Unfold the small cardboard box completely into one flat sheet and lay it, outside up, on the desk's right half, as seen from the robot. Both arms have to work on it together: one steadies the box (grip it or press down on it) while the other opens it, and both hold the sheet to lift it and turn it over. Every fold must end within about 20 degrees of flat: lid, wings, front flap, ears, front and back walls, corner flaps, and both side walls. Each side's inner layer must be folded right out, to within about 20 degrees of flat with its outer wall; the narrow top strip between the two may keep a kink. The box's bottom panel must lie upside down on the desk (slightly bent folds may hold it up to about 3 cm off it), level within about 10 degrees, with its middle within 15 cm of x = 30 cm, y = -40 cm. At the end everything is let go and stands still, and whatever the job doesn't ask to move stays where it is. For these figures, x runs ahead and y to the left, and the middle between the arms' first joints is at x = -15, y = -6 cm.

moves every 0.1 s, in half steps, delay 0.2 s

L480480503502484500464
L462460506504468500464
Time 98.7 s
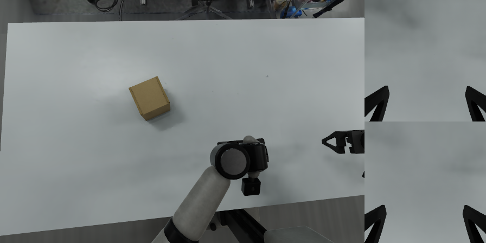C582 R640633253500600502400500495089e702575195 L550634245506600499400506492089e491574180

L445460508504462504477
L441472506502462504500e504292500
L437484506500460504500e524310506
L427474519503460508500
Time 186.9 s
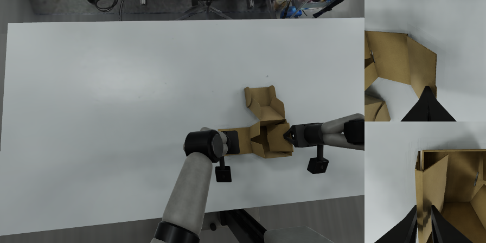C582 R599638257494600499400494493015e673545225 L542642252534594502406534494000e498547192

L536502504
L534504504502498498500
L532506502502498498500
L532510500500500496500
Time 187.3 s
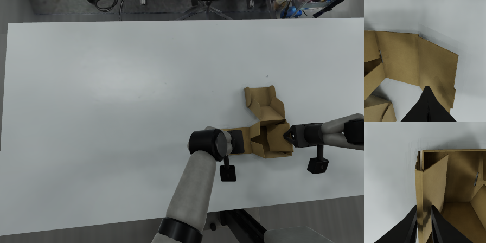C582 R599638257494600499400494493015e673545225 L548641253537593503407537494000e498548193

L532512500e499524508
L532512502500500498500e499524508
L532512502500498498500
L530514504500498498500
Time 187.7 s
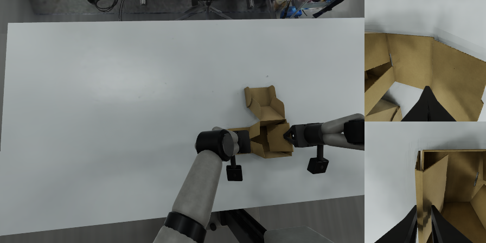C582 R599638257494600499400494493015e673545225 L554643253539592502408539495000e498551194

L532516502500498496500
L530518500
L528518500500500498500
L532518500500500498500
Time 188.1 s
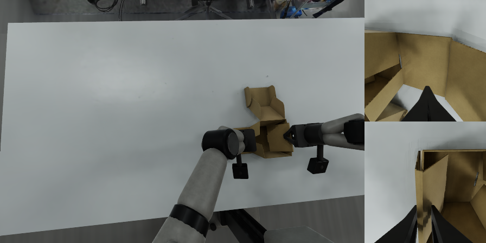C582 R599638257494600499400494493015e673545225 L559645254542591503409542494000e499554196

L530520502500500498500
L526522500500498498500
L524524500
L522526501500498498500
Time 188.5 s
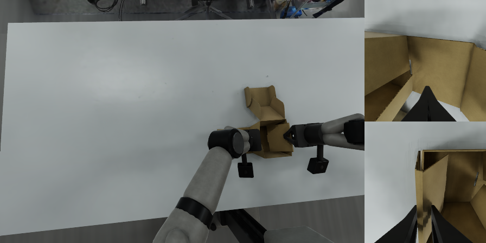C582 R599638257494600499400494493015e673545225 L566647254545589503411545495000e500557198

L524526502
L520524503
L518522503
L508528503
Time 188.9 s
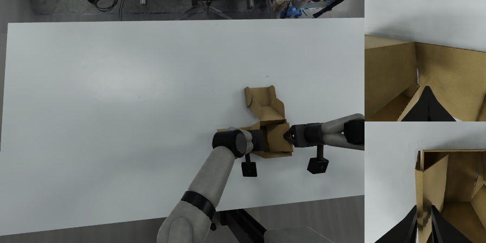C582 R599638257494600499400494493015e673545225 L571650254547588503412547495000e501561200

L500536500
R500500502500500498526 L496526500
R500500502500500498526 L498514500
R494498500500500502516 L498510500
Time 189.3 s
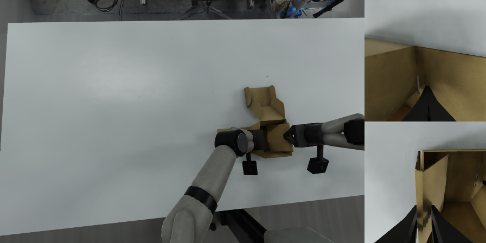C582 R600638257495600499400495493024e673545225 L572654254546589503412546495000e502563201

R488492501 L498510500
R490492501 L498510502
R492494501 L498510500
R492494501 L498510500
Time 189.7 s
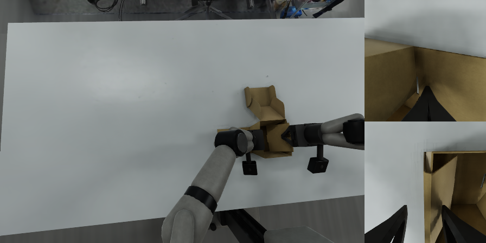C582 R601639257496600499400496494039e673545225 L572654254546589503412546495000e502564201

R492484501 L496510500
R494478498 L498510500
R496474498 L496508500
R502476500 L496508498
R504478500 L496508498
R504482498 L496508500
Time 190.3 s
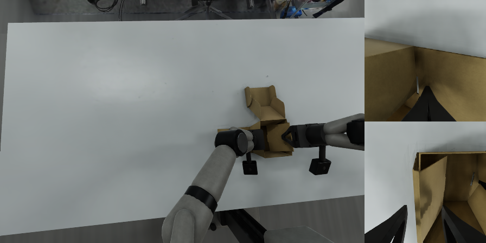C582 R599635257494600499400494493039e673543224 L572654254546589503412546495000e502564201

R502482498 L496510498
R504484498 L496508500
R502486498 L496508500
R504488500 L496508498
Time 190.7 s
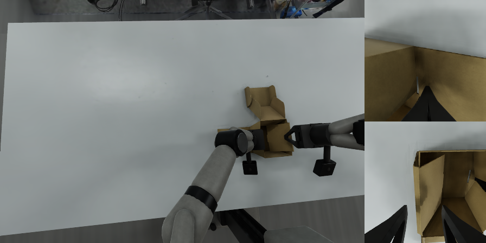C582 R599632256494600499400494493039e673541224 L572654254546589503412546495000e502564201

R502488498 L496508498
R504486500 L496510498
R502486498 L496508500
R504488500 L496508500
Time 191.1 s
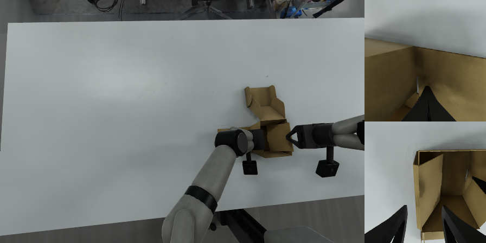C582 R599630256494600499400494493039e674540223 L572654254546589503412546495000e502564201

R502488498 L496508498
R500492500499500512461 L496508498
R496494500498500526461 L496508498
R498498502498502532476 L496508500
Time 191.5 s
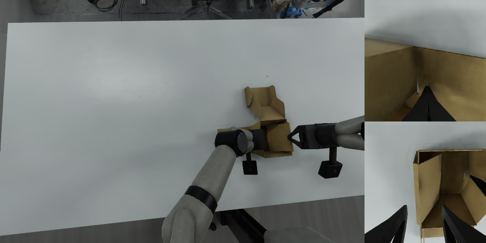C582 R598627256491600499401491493025e675540222 L572654254546589503412546495000e502564201

R498504496496502532500 L496508500
R494500498498500534500 L496508500
R494500498498500534500 L496508498
R500502498497500520500 L496508498
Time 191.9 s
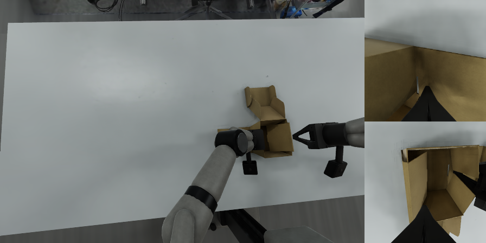C582 R596627256468595498406468494000e680541219 L572654254546589503412546495000e502564201

R504504496 L496508498
L496508500
L496508500
L496508498
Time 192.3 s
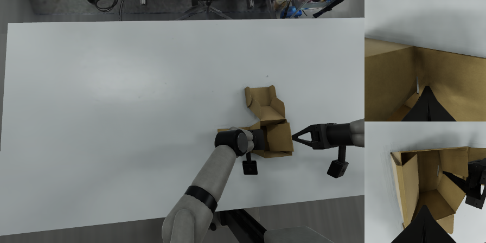C582 R596627256460591496409459494000e682543217 L572654254546589503412546495000e502564201

L496508498
L496508498
L496508500
L496512500
L496514498
L496514498
L496514498
L496514498
L494514498
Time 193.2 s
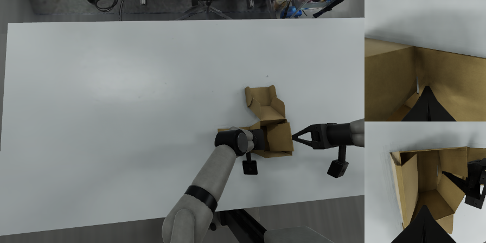C582 R596627256459591497409459494000e682543217 L573654255547588504412547495000e502564201

L494514496
L494514496
L494514496
L494514496
L494516496
L494518496
L494518496
L494518496
L494518496
L492518495
L492518495
L492518495
L492518495
L492518493
R500512504 L492518493
R500522506 L492518493
R502530506 L492518493
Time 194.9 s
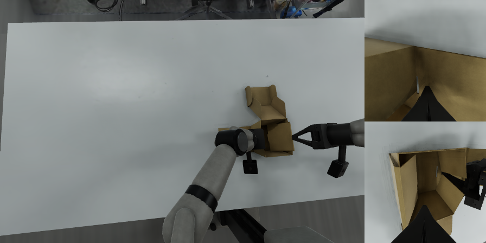C582 R596627256459591497409459494000e682544218 L573654255547588504412547495000e502564201

R498528502 L492518493
R498528500 L492518493
R500526498 L492518493
R498520498 L492518493
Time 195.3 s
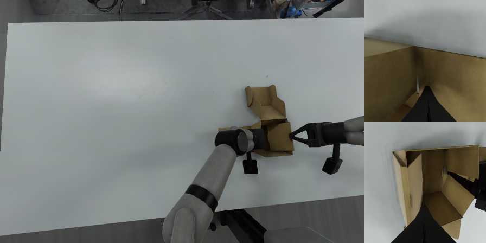C582 R597633257459591497409459494000e682546219 L573654255547588504412547495000e502564201

R506512496 L492518493
R512508497 L492518493
R518506499 L492518493
R516506499 L492518493
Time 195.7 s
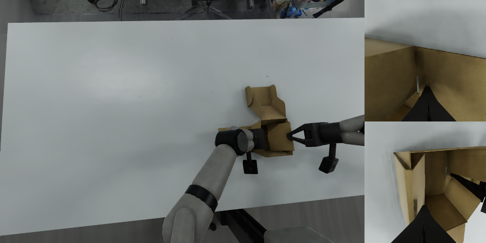C582 R597634257459591497409458493000e682548219 L573654255547588504412547495000e502564201

R516506499 L492518493
R514504497 L492518493
R516504497 L492518493
R518506497 L490518493
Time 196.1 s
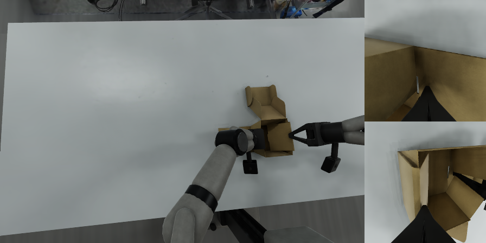C582 R599634257458591497410458493000e683547218 L573654255547588504412547495000e502564201

R518508497 L490518493
R520508499 L489518491
R522508499 L489518491
R524508500 L487518491
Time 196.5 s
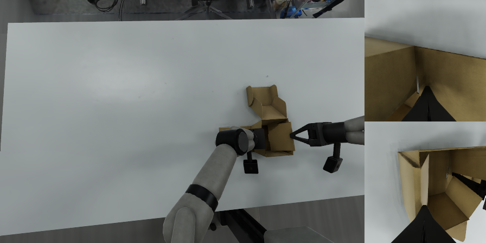C582 R600634257457590497410457493000e683547218 L574654255548588504412548495000e502564202

R524508502 L487518491
R524508502 L487518491
R526508502500502494500 L487518491
R526510502500502494500 L485518491
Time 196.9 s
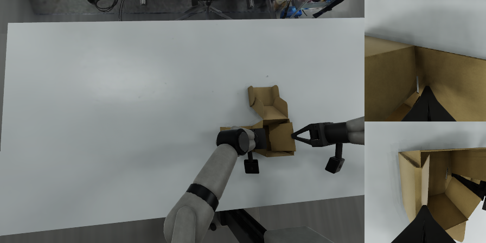C582 R601634257456590496410456493000e684547217 L575654255548588504412548496000e502565202

R528510502500502494500 L483518491498500506500
R530508502500500494500 L482518493498500506500
R528510502500500494500 L480518493498498506500
R524510504500502494500 L478518493498498506500
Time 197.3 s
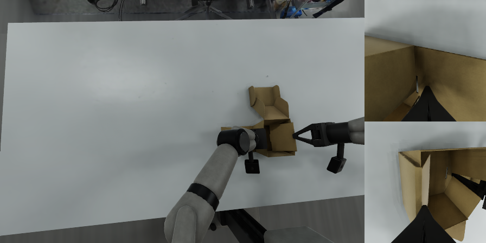C582 R603633257456590496411456493000e684546216 L576654255549587504413549496000e502565202

R520510503500504494500 L476518492498498506500
R520510505500504494500 L476518492498498506500
R520510503500502494500 L476518492496498506500
R520510501500502494500 L476518492495498508500
R520510503500502494500 L476518492497498508500
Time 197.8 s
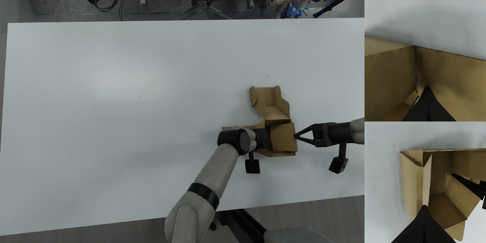C582 R603633257456590496411456493000e684546216 L576654255549587504413549496000e502565202

R520512503500502494500 L476518492497498508500
R518512503500502494500 L476518492497498508500
R522510503500502494500 L477518490497498508500
R528510506500502494500 L476518492497498508500
R526510504500502494500 L476518492497498508500
R522510505500504494500 L476518492497498508500
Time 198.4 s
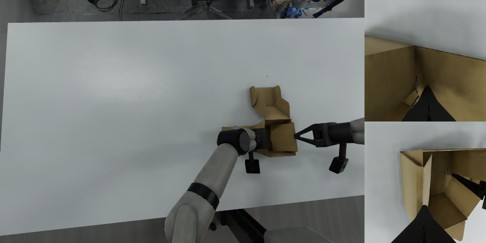C582 R604633257456590496410456492000e685546216 L576654255549587504413549496000e502565202

R506506498 L476518492497498508500
R504506496 L476518492497498508500
R504506496 L477518490497498508500
R504506496 L476518492497498508500
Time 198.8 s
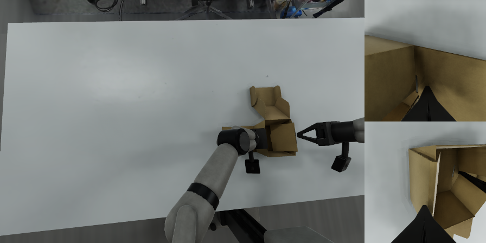C582 R606634258458591497410458493000e685546215 L576654255549587504413549496000e502565202

R502504496 L476518492497498508500
L476518492497498508500
L477518490497498508500
L477518490497498508500
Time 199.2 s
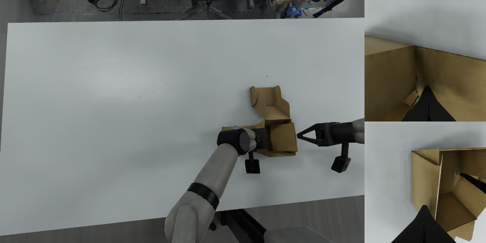C582 R607635257459591496409459493000e685545215 L576654255549587504413549496000e502565202

L476518492497498508500
R500490498 L474520492497498508500
R500482496 L471522490497498508500
R502478494 L468522492497498508500
R500478494 L468524492497498508500
R500486494 L468524492497498508500
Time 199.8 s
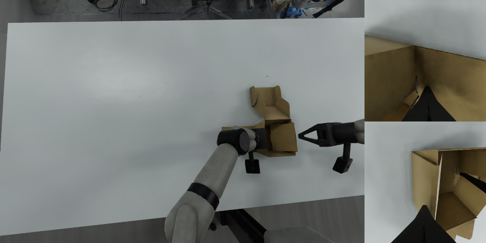C582 R607633257459591497409459494000e686544214 L576654255549587504413550496000e502565202

R492492497 L466526492497498508500
R486496497 L465526490497498510500
R482496497 L463528490497498510500
R480494497500500500500 L462528492497498510500
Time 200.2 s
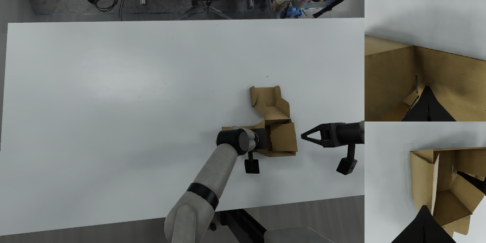C582 R607631257459591497409459495000e686543214 L576654255550586504414550496000e502565202

R480494497 L460530491495498510500
R482496497 L459530489495498512500
R484496497 L458532491497496512500
R484498495502500502500 L459530489497498512500
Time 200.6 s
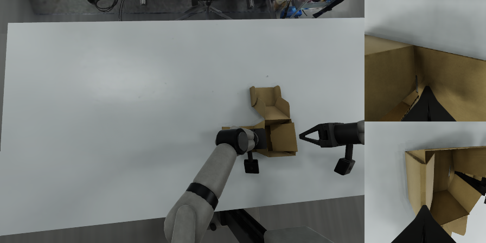C582 R605630257460592497409460496000e685543214 L576654255551586504414551497000e502566202

R484500497 L459530489497498512500
R484504495 L459530489497496512500
R486504499500500500500 L459530489497496512500
R486504499 L459530489497496514500
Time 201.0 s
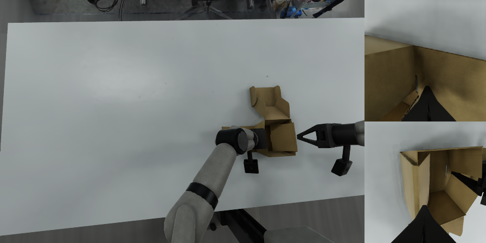C582 R603630256459591498409459496000e685543215 L576654255551586504414552497000e502566202

R486506497 L459532489497496514500
R486506495 L458530491497496514500
R486504495500502500500 L459530489497496514500
R490502497 L459530489497496514500
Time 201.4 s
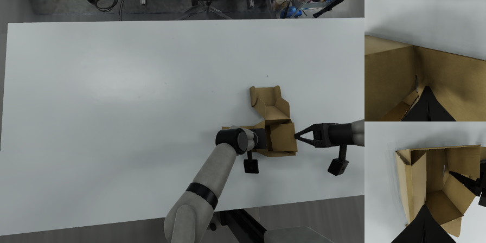C582 R601631256459591498409459496000e684544216 L576654255552586504414552497000e502566202

R492500495 L459532489497496514500
R494500496 L459532489497496514500
R494500496 L459530489497496514500
R494500496 L458530491497496514500
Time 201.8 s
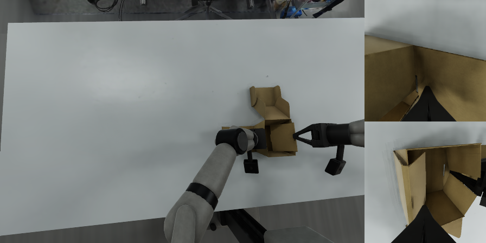C582 R601632257460592499408460498000e684544216 L576654255552586504414552497000e502566202

R494500496 L459532489497496514500
R494500496 L459532489497496514500
R496500498 L459530489497496514500
L458530491497496514500
L459532489497496514500
L458530491497496514500
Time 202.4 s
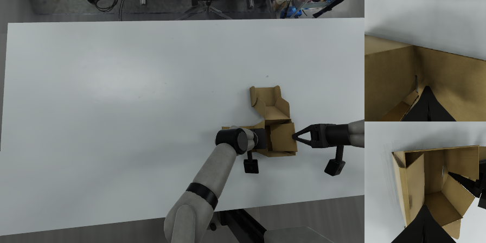C582 R600632256460591499409460497000e684545216 L576654255551586504414552497000e502566202

R502510500 L458532491497496514500
R502520498 L459534489497496514500
R504526498 L459536489497496514500
R502520502 L459536489497496514500
R510510507 L459536489497496514500
R516502505 L458536491497496514500
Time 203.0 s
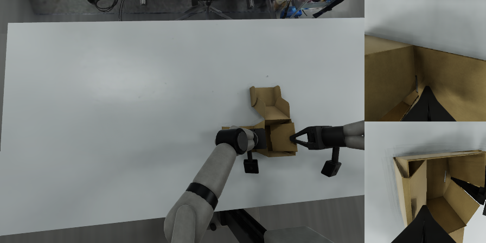C582 R600635255460592498408460497000e684546217 L576654255551586504414552497000e502566202

R522502505 L458536491497496514500
R520502505 L459536489497496514500
R520502505 L459536489497496514500
R520500505 L459536489497496514500
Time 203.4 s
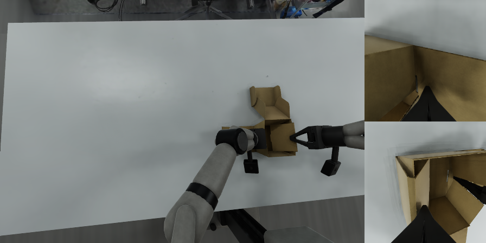C582 R601636255459591499409459497000e684546216 L576654255551586504414552497000e502566202

R524502506 L459536489497496514500
R526502506 L459536489497496514500
R526504508 L459536489497496514500
R528506508 L459536489497496514500
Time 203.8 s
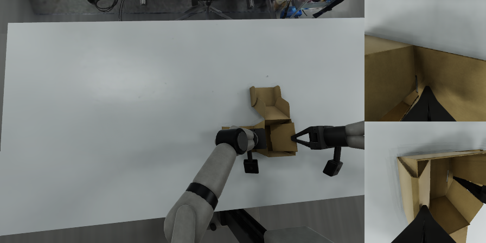C582 R602635255457590498410457497000e685546216 L576654255551586504414552497000e502566202

R530506508 L459536489497496514500
R534506508 L459536489497496514500
R536506508 L458536491497496514500
R538508508500502494500 L459536489497496514500
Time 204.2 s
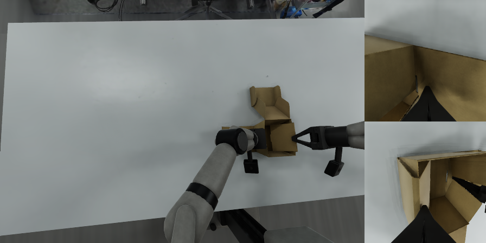C582 R602635255456590498410456496000e685546215 L576654255552586504414552497000e502566202

R541508511500502494500 L459536489497496514500
R541508511501504492500 L459536489497496514500
R543510513503504492500 L459536489497496514500
R545510513503504492500 L459536489497496514500
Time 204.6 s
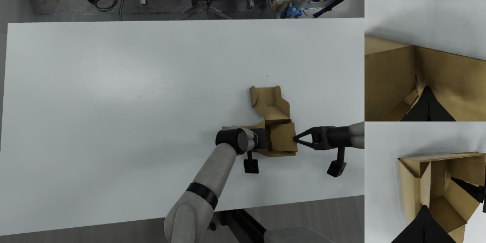C582 R603634254455589496411455495000e685546215 L576654255552586504414552497000e502566202

R545512513503504490500 L459536489497496514500
R543512513501506490500 L459536489495496514500
R541514513501506490500 L457536489495496514500
R541514513501504490500 L457536489495496514500
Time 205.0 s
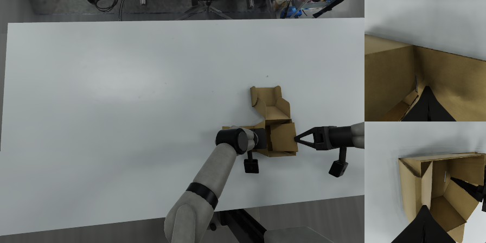C582 R603634254454589496411454495000e686545214 L576654255552586504415552497000e503566202

R539512513503504490500 L457536489495496514500
R539512513503506490500 L457536487495498514500
R537514512503506490500 L457536487495496514500
R537514510501504490500 L455536487497496514500
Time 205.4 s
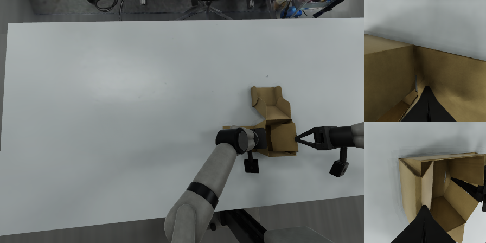C582 R604633254454589496411454495000e686545214 L576654256552585504415552497000e503566202

R537514510501504490500 L455536487497496514500
R537514512503506490500 L455536489497496514500
R541514513503504490500 L455536487495496514500
R545514511501504490500 L457536487495496514500
R545514513503506490500 L455536487497496514500
R543516513503506490500 L455536487495496514500
R541516513503506490500 L457536487495496514500
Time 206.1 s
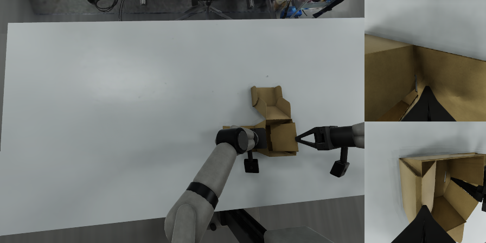C582 R604633254454589496411454495000e686545214 L576654256552585504415552497000e503566202

R535516510501504490500 L455536487495496514500
R534516508501504490500 L455536487495496514500
R530516508501504490500 L457536487495496514500
R528514508501504492500 L455536487495496514500
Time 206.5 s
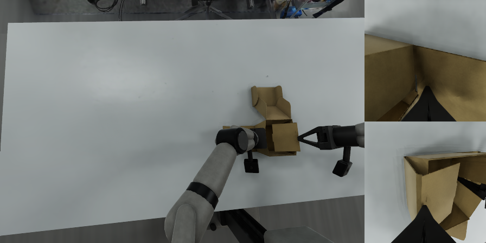C582 R606633255456590497411455495000e686544213 L576654256552585504415552497000e503566202

R526514508500504494500 L455536487495496514500
R524512508500504494500 L455536487495496514500
R522510507500504494500 L455536487495496514500
R518510505 L457536487495496514500
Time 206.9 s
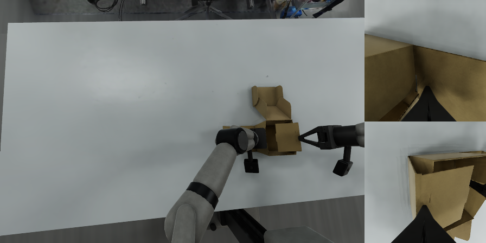C582 R607634255457590497410457496000e686544213 L576654256552585504415552497000e503566202

R514508505 L457536487495496514500
R512506505 L455536487495496514500
R512506505 L455536487495496514500
R518508507 L455536487495496514500
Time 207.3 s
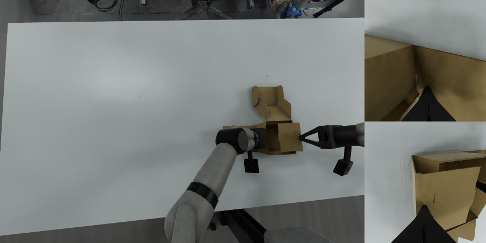C582 R608634255458591497410458496000e687544213 L576654256552585504415552497000e503566202

R525510510 L455536487495496514500
R534516508 L457536487495496514500
R534518508 L457536487495496514500
R532518508 L455536487495496514500
R522514505 L457536487495496514500
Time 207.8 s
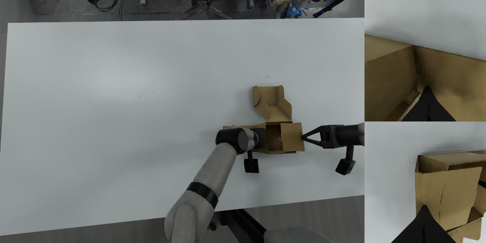C582 R612635256458591497409458496000e687544212 L576654256552585504415552497000e503566202

R516512503 L457534487495496514500
R512510501 L457536487495496514500
R512512501 L457536485495496514500
R510510499 L457536487495496514500
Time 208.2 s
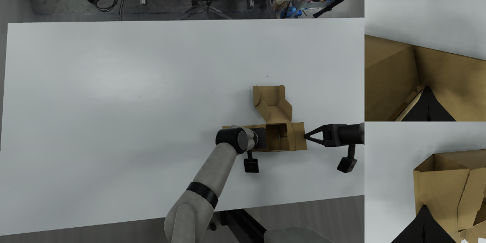C582 R617638257460592498408460497000e688545211 L576654256552585504415552497000e503566202

R508508499 L457536487495496514500
R508506499 L457536487495496514500
R504504500 L457536485495496514500
R502504500 L457536487495496514500
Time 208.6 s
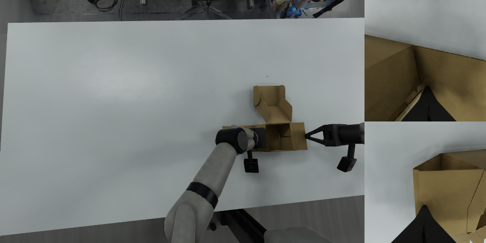C582 R619640257460592499408460497000e688545211 L576654256552585504415552497000e503566202

R504504500 L457536485495496514500
R504506500 L457536485495496514500
R504506500 L457536485495496514500
R504506498 L457536487495496514500
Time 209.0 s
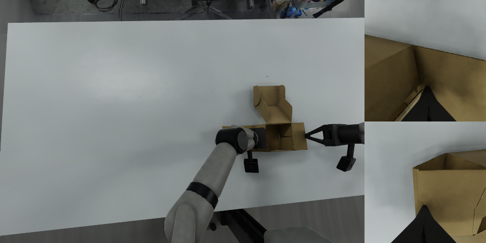C582 R620641257460592499408460497000e688546211 L576654256552585504415552497000e503566202

R504506498 L457536487495496514500
R506506498 L457536485495496514500
R506506498 L457536485495496514500
R506506498 L457536487495496514500
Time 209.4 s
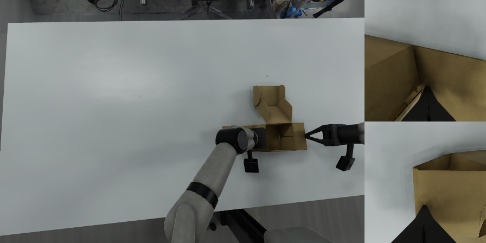C582 R621643257460592499408460497000e689546211 L576654256552585504415552497000e503566202

R506506500 L457536487495496514500
R504504500 L457536485495496514500
L457536487495496514500
L457534487495496514500
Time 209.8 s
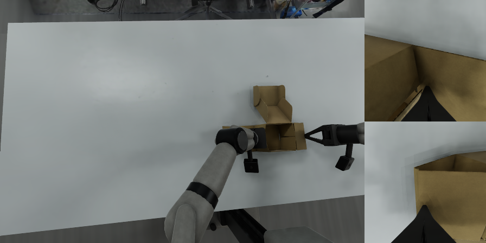C582 R622644257460592499408460497000e689547211 L576654256552585504415552497000e503566202

L457536485495496514500
L457536487495496514500
L457536487495496514500
L457536485495496514500
